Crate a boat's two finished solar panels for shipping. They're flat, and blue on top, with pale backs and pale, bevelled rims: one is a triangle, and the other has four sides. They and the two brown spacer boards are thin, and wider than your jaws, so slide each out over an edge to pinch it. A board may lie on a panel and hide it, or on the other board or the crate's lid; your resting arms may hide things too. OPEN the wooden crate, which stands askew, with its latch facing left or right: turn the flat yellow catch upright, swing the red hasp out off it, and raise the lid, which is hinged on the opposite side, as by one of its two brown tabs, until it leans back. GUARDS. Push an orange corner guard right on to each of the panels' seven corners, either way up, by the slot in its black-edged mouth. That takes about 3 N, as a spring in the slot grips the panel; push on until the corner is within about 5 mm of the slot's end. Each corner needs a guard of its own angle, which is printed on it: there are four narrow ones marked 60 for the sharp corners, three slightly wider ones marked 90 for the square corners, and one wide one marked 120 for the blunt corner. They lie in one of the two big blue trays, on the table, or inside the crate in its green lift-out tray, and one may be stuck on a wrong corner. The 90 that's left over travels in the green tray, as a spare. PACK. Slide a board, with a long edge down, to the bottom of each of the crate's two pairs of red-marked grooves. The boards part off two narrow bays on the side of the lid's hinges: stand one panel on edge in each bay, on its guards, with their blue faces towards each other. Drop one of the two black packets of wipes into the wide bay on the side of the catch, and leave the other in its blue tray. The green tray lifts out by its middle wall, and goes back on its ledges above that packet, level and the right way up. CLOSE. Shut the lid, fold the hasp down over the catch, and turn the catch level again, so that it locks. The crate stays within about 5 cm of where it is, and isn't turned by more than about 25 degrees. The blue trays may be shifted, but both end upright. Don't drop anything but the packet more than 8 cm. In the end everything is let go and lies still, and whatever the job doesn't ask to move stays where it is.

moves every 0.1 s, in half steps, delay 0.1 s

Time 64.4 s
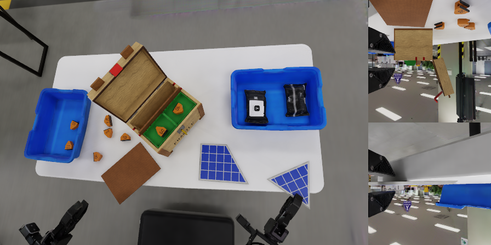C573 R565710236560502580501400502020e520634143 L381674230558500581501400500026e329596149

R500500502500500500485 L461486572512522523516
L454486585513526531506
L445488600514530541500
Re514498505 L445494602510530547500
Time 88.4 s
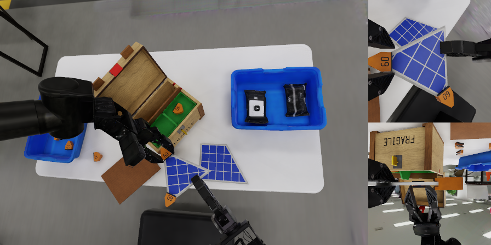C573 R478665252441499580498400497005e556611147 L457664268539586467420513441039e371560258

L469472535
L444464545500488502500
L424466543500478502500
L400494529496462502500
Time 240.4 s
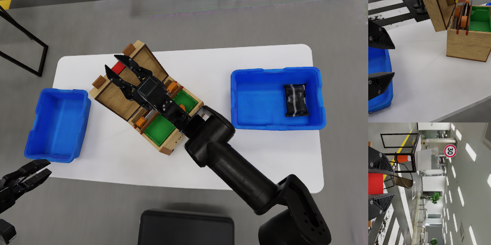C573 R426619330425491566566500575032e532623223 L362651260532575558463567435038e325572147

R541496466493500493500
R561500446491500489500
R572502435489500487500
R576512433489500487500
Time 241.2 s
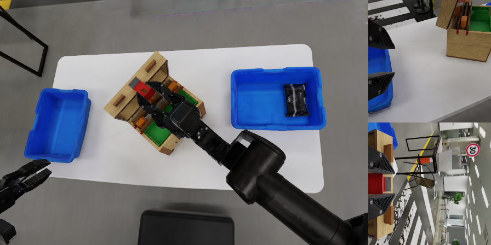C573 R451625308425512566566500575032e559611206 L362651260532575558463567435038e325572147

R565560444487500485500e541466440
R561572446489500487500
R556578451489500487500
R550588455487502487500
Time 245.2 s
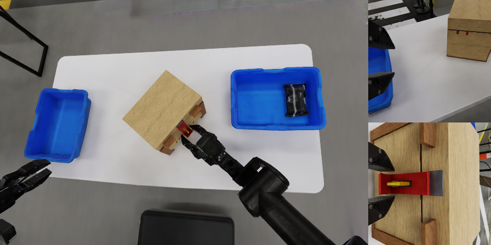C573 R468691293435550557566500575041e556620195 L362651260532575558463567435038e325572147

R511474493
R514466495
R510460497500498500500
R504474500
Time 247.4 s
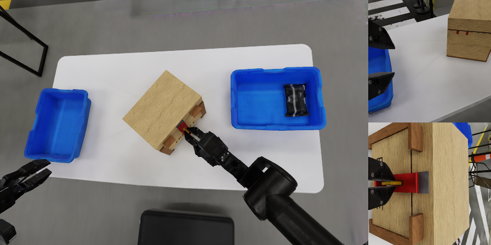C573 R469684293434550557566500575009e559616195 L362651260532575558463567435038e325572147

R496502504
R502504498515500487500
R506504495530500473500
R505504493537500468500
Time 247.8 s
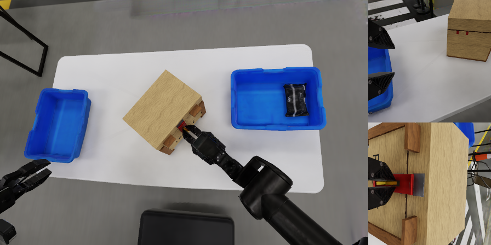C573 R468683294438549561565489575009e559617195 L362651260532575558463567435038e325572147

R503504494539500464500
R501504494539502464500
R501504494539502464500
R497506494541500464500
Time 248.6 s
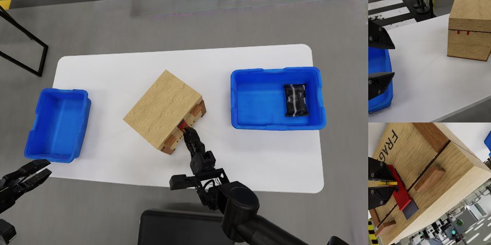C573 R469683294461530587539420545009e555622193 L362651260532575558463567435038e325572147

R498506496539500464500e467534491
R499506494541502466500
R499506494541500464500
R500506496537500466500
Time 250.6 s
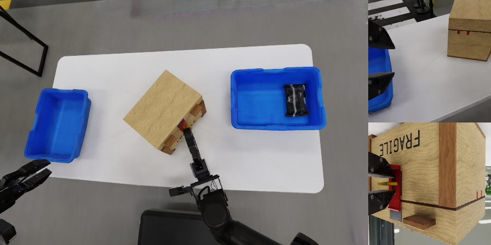C573 R469683294468499595499400498020e544632193 L362651260532575558463567435038e325572147

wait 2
R508502479
R514502460
R520498440
R522490432
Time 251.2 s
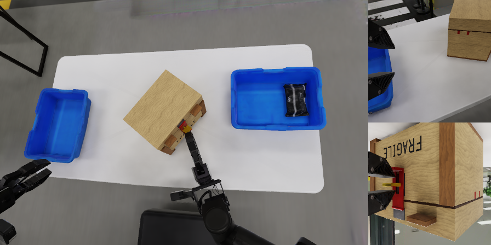C573 R471683289468499595499400499021e546631191 L362651260532575558463567435038e325572147

R520488438
R517488450
R510490473
R503496490
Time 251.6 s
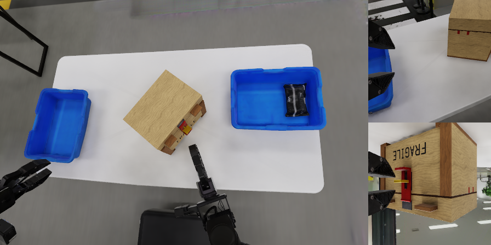C573 R475681278468500595499400500021e550628185 L362651260532575558463567435038e325572147

R502496500
R502496500
R502496500
hold
hold
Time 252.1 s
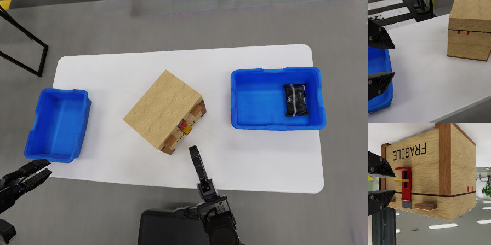C573 R475681277468499595499400499021e551627185 L362651260532575558463567435038e325572147

hold
hold
hold
hold
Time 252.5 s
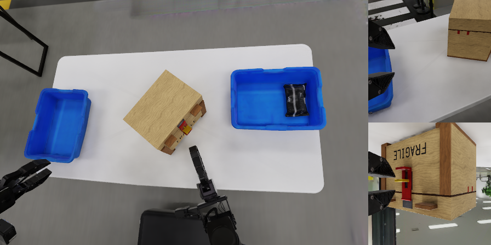C573 R475681277468499595499400499021e551627185 L362651260532575558463567435038e325572147

hold
hold
hold
hold
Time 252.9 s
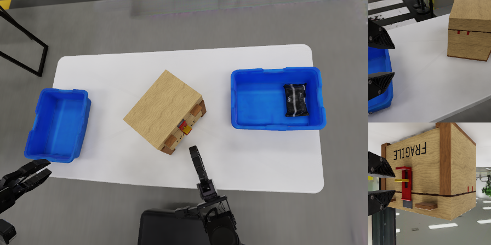C573 R475681277468499595499400499021e551627185 L362651260532575558463567435038e325572147

hold
hold
hold
hold
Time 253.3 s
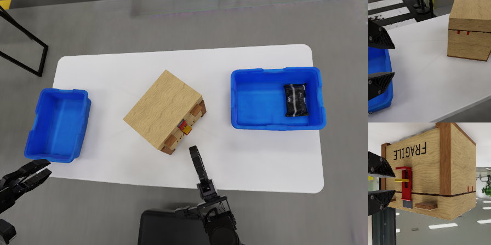C573 R475681277468499595499400499021e551627185 L362651260532575558463567435038e325572147

done
